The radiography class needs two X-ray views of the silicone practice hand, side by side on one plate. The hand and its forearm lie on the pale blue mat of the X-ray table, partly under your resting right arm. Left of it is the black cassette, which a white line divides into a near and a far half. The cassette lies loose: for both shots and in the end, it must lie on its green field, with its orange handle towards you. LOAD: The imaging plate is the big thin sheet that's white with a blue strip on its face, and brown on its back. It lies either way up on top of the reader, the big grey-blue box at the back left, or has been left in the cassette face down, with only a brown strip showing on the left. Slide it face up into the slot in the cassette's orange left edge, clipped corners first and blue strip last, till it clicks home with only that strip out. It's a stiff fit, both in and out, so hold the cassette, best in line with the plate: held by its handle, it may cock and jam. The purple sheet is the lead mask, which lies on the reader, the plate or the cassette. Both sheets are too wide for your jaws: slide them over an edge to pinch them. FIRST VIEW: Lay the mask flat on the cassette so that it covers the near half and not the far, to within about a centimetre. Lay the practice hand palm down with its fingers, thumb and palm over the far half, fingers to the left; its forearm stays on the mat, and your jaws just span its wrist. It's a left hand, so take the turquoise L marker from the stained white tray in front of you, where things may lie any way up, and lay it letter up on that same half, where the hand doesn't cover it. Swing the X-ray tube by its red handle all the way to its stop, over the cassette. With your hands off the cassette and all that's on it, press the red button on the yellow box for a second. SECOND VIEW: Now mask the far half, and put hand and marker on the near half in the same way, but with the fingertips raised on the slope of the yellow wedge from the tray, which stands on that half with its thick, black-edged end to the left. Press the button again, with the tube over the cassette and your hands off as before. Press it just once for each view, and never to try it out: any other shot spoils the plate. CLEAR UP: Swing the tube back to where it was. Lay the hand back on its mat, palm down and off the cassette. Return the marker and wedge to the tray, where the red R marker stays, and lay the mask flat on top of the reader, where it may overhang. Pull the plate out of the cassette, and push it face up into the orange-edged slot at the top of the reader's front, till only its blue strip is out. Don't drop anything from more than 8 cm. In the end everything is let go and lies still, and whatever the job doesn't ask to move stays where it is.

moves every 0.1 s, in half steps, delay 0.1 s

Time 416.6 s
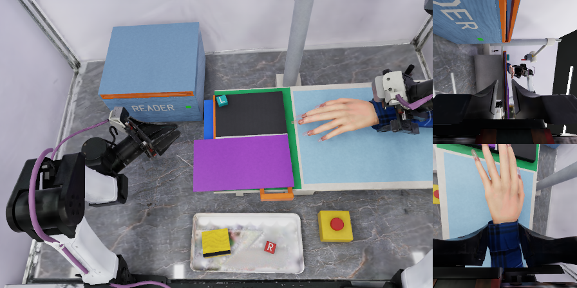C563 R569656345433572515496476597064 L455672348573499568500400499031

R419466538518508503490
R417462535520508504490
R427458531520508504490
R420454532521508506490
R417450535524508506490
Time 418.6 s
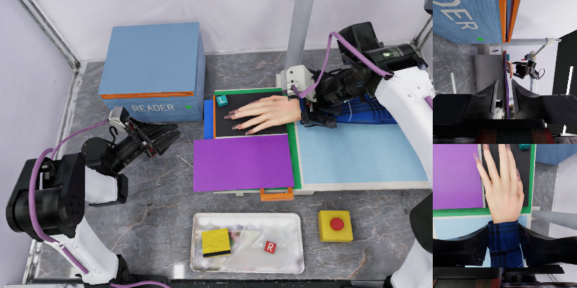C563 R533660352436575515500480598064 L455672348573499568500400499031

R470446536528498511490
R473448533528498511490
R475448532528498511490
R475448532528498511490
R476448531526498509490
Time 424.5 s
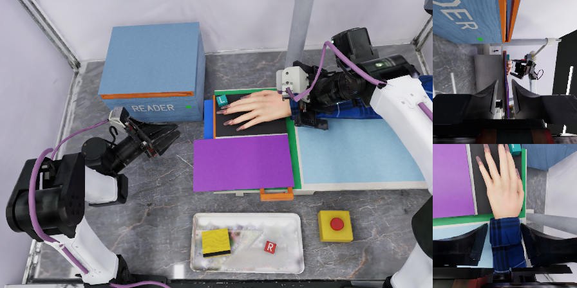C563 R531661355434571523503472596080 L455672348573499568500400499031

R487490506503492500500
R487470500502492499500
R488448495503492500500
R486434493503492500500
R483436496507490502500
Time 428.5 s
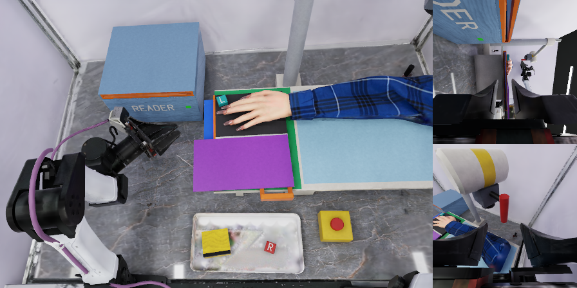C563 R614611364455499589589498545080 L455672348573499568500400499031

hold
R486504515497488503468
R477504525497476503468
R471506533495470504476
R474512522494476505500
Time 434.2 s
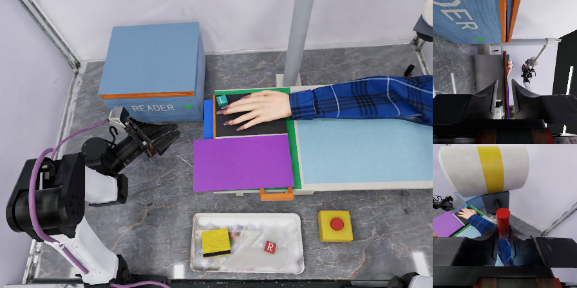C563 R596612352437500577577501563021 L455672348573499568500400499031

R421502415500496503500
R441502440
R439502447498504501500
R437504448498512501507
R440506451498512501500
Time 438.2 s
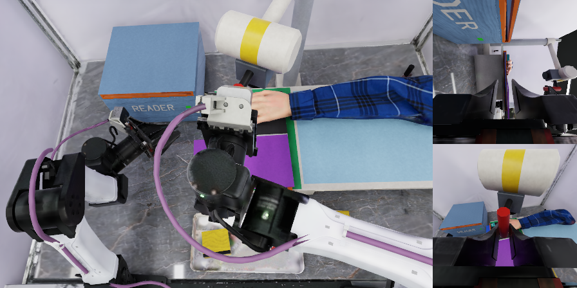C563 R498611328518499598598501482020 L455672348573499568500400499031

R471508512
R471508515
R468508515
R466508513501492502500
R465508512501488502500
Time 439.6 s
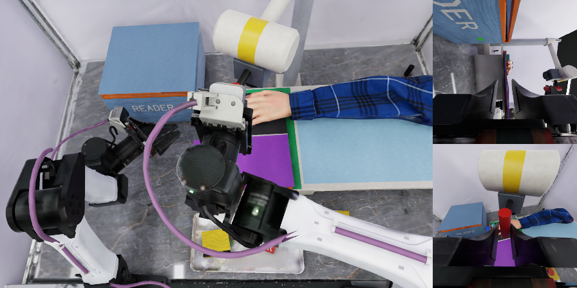C563 R495611329519499598598501481042 L455672348573499568500400499031

R482512507
R488512505
R488510505
R488510505
R490510503
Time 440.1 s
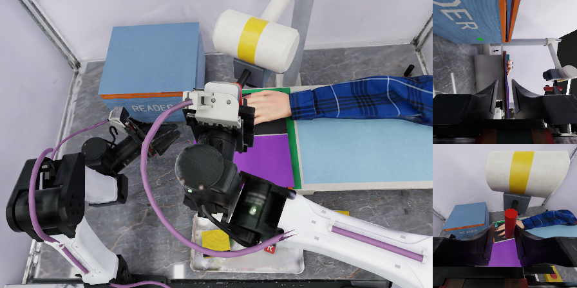C563 R495611329518499598598501482044 L455672348573499568500400499031

R490510503
R490512477499478498500
R492512451499458498500
R504524431494446490500
R519524415491442484500
R533528424486446475500
R546546440483452465500
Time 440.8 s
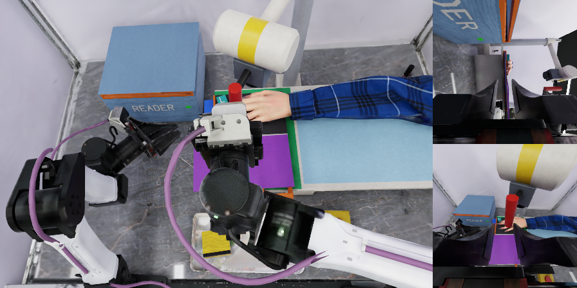C563 R495614319490501599599495510044 L455672348573499568500400499031

R550564454478458456500
R550580460475458450500
R557586465476460447500
R565588468476460447500
R571584466476460447500
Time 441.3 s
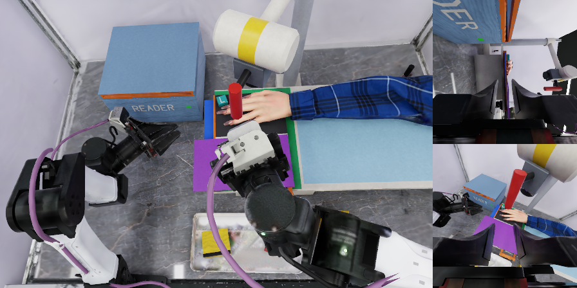C563 R501623312463519591589478541044 L455672348573499568500400499031

R571582466477460446500
R571582463477460446500
R571586460477460443500
R573586459477460443500
R574584457480460443500
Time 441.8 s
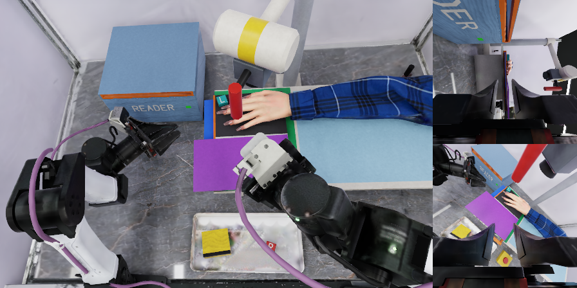C563 R511635307449544573565464567044 L455672348573499568500400499031

R576582453480460443500
R576582453480458443500
R575580452482458445500
R576582450482456445500
R576584448482456445500
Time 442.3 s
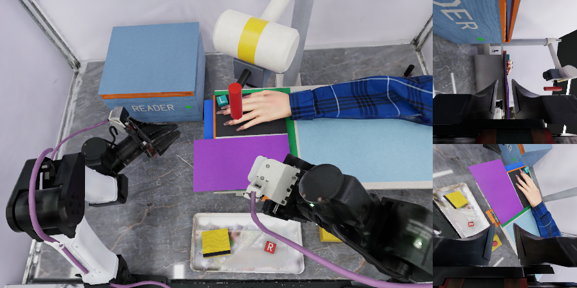C563 R519645301448565556538459583044 L455672348573499568500400499031

R576584448481454448500
R576588448480454449500
R576590448481454450500
R576592448480452452500
R575592449479450454500
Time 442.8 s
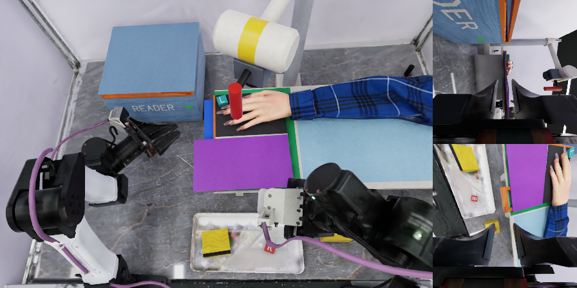C563 R529659293455583532504466594044 L455672348573499568500400499031

R577594458478450456500
R577596460476448457500
R579598472473448457500
R579596482472446458500
R582592491470452459500
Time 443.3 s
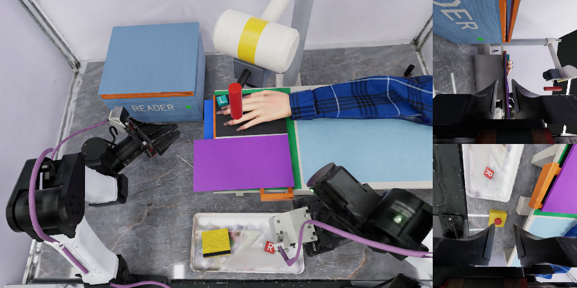C563 R539674290468594509474482595044 L455672348573499568500400499031

R581588496469456461500
R565562489475466471500
R545538482483474480500
R532516475492482488500
R526510472494488490500
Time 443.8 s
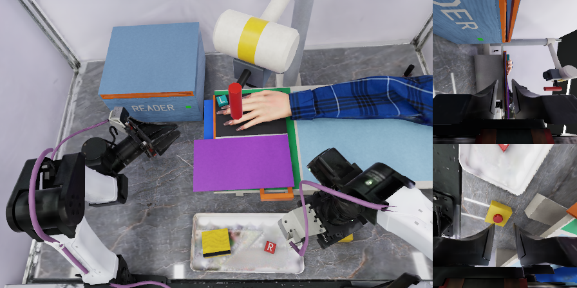C563 R545684294479598495457495590044 L455672348573499568500400499031

R528510471494492490500
R528510471494494490500
R528508474494496490500
R520502483496498493500
R513498494
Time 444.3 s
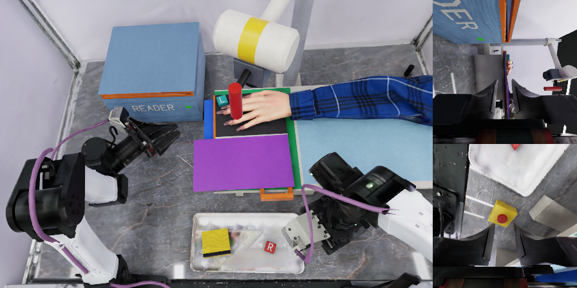C563 R548685290482598492454499589044 L455672348573499568500400499031

R507500499
R504500502
R503500503
hold
hold
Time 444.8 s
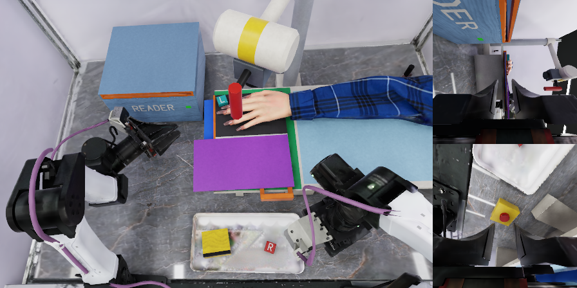C563 R549685290484598492454500589044 L455672348573499568500400499031

hold
hold
R498500501500502500460
R498500501500502500460
R498500501500500500467
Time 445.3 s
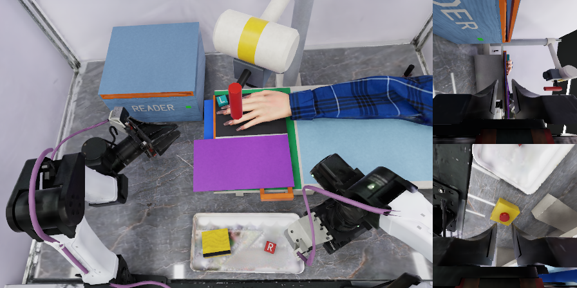C563 R549685290484598492454500589001 L455672348573499568500400499031

hold
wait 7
R499518508501500502500
R499530514503500503500
R499534514
R498536513
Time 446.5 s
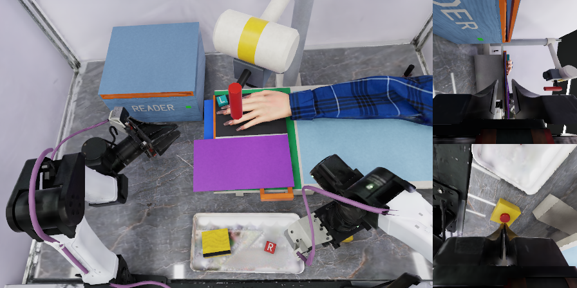C563 R550688290485598490455502589000 L455672348573499568500400499031

R493532514505500503500
R494530511505498503500
R495522510
R497518508
R497518505
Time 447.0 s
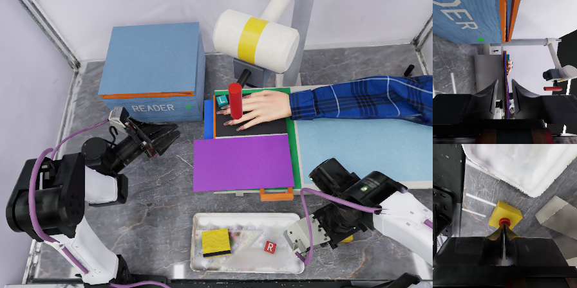C563 R549692290484598492455500589000 L455672348573499568500400499031

R500522503501498502500
R501524502
R501522502500498500500
R501520502
R501516502
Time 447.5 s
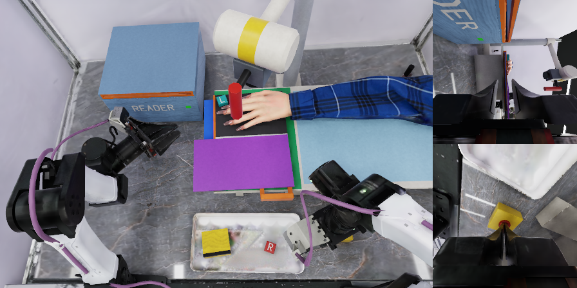C563 R549694290484598492455500589000 L455672348573499568500400499031

R501514502
R501514502
R501512502
R501510502
R501510502
R501510502
R501510502
R501510502
R501510502
R501510502
R500510500
R500510500
R506476492496500498500
R511444485492502497500
R499410496500506503500
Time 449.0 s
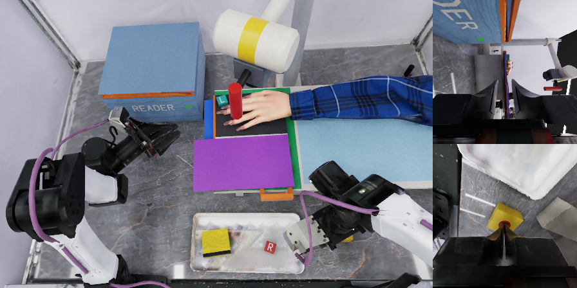C563 R549692290485598491455501589000 L455672348573499568500400499031

R485386505508510509500
R472388508516522518500
R461398504518532527500
R457414500518538530500
R450420500517542535500
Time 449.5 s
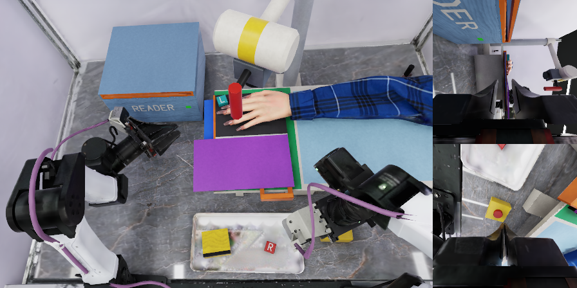C563 R546677293476597503464488593000 L455672348573499568500400499031

R443418507520544538500
R438414517522546541500
R433412526525546544500
R434410533529548546500
R436408539532548546500
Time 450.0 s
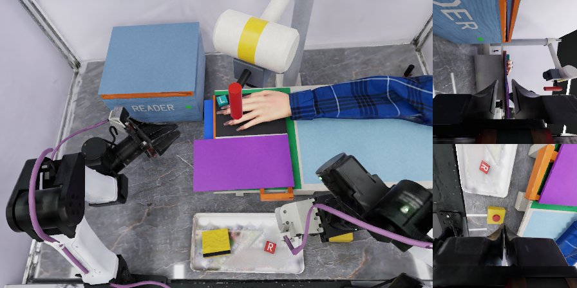C563 R538668293463591518488476596000 L455672348573499568500400499031

R436404542533548548500
R437398546532548549500
R437396549533550551500
R436392552534550552500
R437390549536550554500
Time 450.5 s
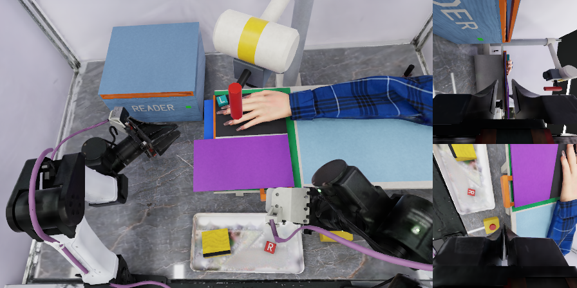C563 R530659297455580539515463592000 L455672348573499568500400499031

R438386551535550557500
R439380552535550559500
R442378552535550559500
R442378552534550561500
R444380551534550561500
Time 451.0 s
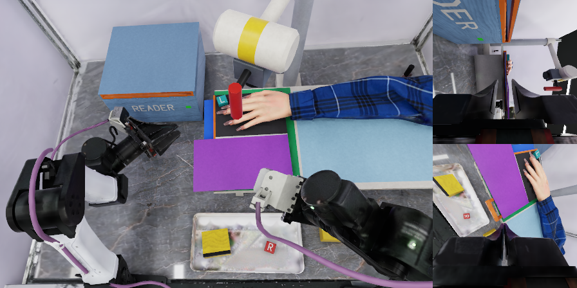C563 R521649302452563561543456579000 L455672348573499568500400499031

R445382550534550561500
R448380547532550562500
R451376545533550564500
R453374543532550565500
R456376541533550566500
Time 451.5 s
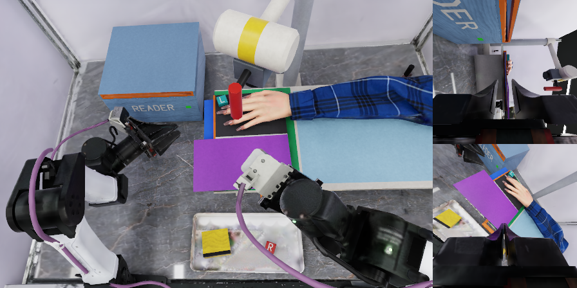C563 R513640308458544579568458560000 L455672348573499568500400499031

R458376536532548565500
R461378534530548566500
R462376533530548566500
R465376530530548569500
R468380527529548567500
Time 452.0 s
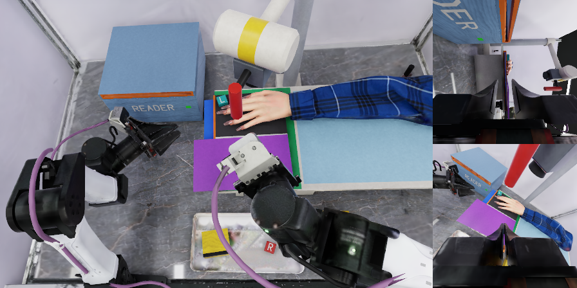C563 R504630313470523593588468536000 L455672348573499568500400499031

R471382525529548567500
R471384522528546566500
R473388521526544564500
R486406512520534554500
R498424504514522544500
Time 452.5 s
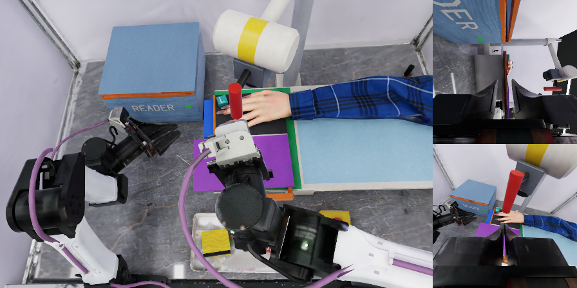C563 R496620318489505599598486511000 L455672348573499568500400499031

R510438497510514533500
R509444495508508528500
R506448495508506525500
R503452495507504523500
R503458495506502519500
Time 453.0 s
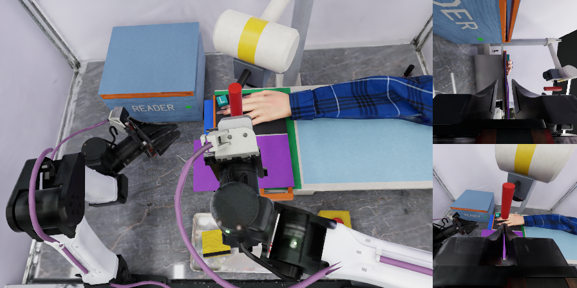C563 R497616318495501600600494505000 L455672348573499568500400499031

R503470495503500513500
R503486497501500507500
R503494497
R503494497
R503496497
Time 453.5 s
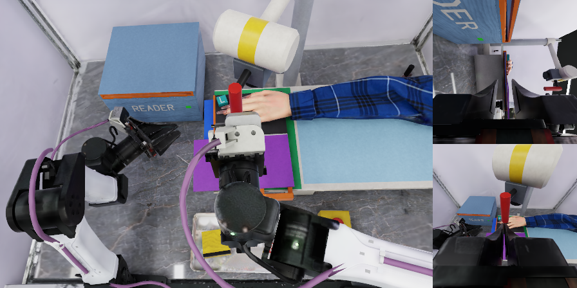C563 R497612318496499600600501504000 L455672348573499568500400499031

R503496497
hold
hold
R500506500
R498508501
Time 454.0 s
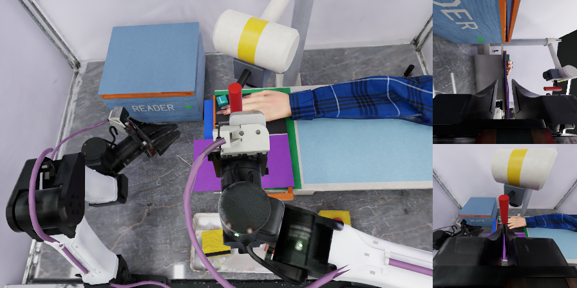C563 R497611318496499600600502504000 L455672348573499568500400499031

R498506501
R498506501
R498504501
hold
hold
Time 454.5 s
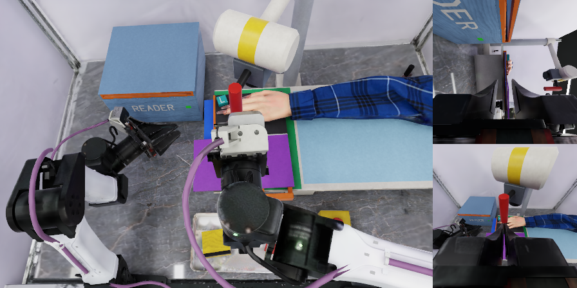C563 R497612318496499600600501504000 L455672348573499568500400499031

hold
R500502500500500500540
R500504500500500500540
R500502500500500500538
R500502500500500500507
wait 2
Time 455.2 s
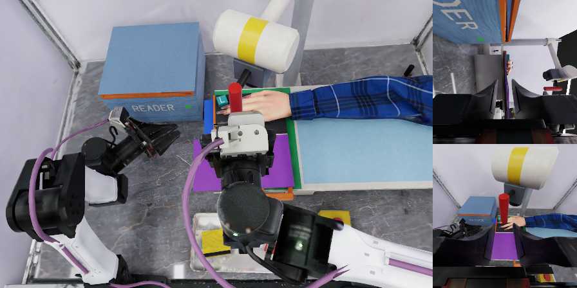C563 R497611318496499600600501504043 L455672348573499568500400499031

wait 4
R501502520500512500500
R504502536500522500500
R505502546500528500500
R503502540500524500500
R504500536500522500500
R503494529501520502500
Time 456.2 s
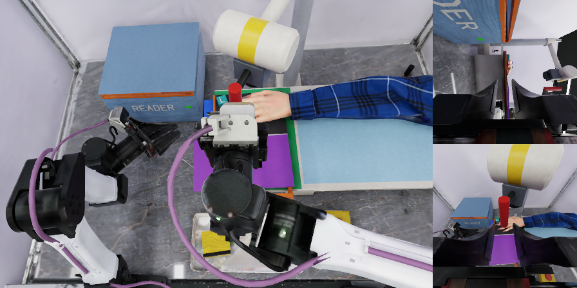C563 R497613322505500600600499495043 L455672348573499568500400499031

R502490530503518503500
R502496530501518502500
R503498529500516500500
R503496529500516500500
R502496527500516500500
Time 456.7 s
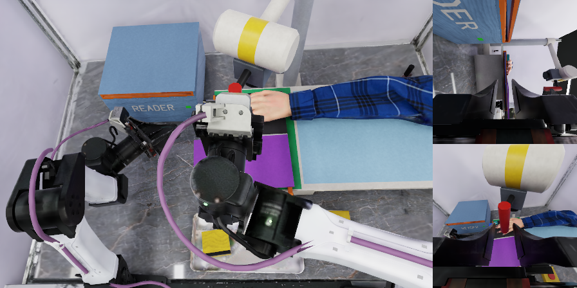C563 R497612326513499599599502487043 L455672348573499568500400499031

R501500523500514497500
R502504517499510496500
R500504513499506496500
R503500510
R503500510
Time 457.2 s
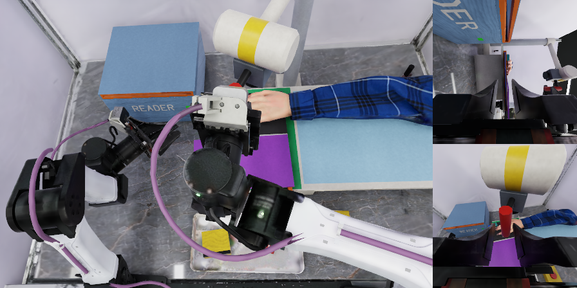C563 R497612328517499599599502483043 L455672348573499568500400499031

R503500510
R502500509
R500502506
hold
hold
hold
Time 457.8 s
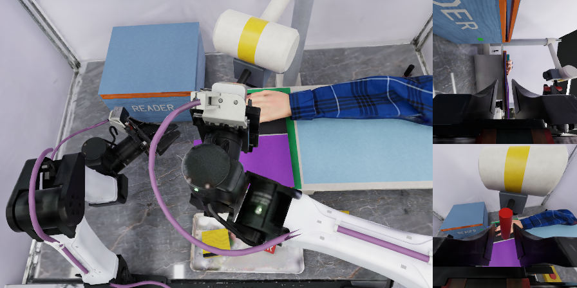C563 R497612329518499598598501482043 L455672348573499568500400499031

hold
hold
R500500500500500500475
R500498500500500500475
R500498500500500500481
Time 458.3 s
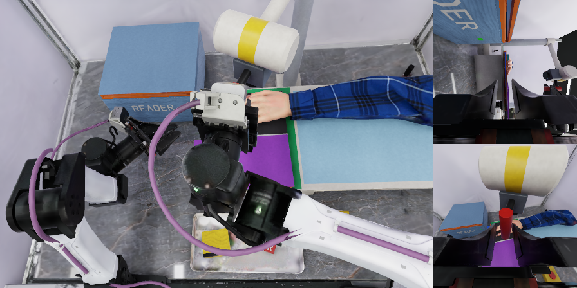C563 R498612329520499598598500480020 L455672348573499568500400499031

R494498500
R494498500
R494500500
R494500500
R494500500
R521500490500500500500
R546500479
R573500469500502500500
R598500461
R611500460499506498500
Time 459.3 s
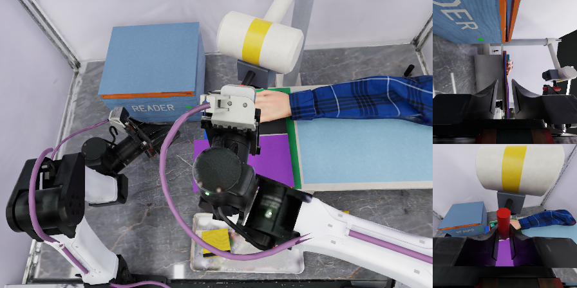C563 R503612327517499599599500483020 L455672348573499568500400499031

R616502463499506498500
R597502472499508498500
R601502476499502498500
R605502481499496498500
R608502481500494497500
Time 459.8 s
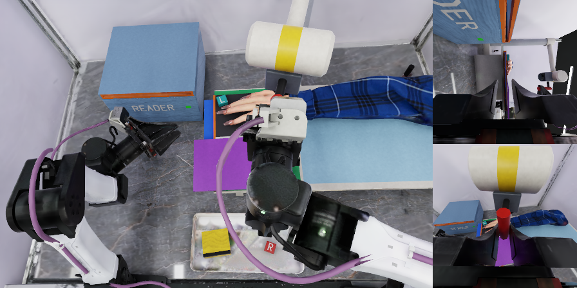C563 R518612322510499600600500490021 L455672348573499568500400499031

R617502486500488497500
R617502492500484497500
R608504494500480497500
R611502500500478497500
R607502505503474497500
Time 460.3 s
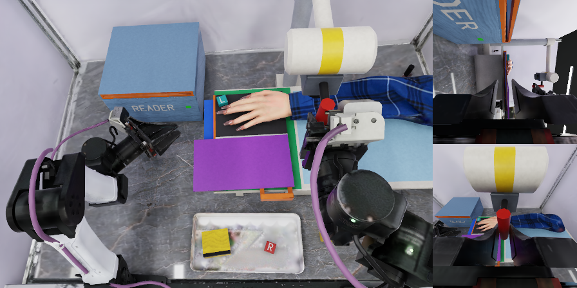C563 R538611320496500600600500504021 L455672348573499568500400499031

R589504508503470497500
R581502512503466497500
R567502514503460497500
R554502514505456496500
R550502518506452498500
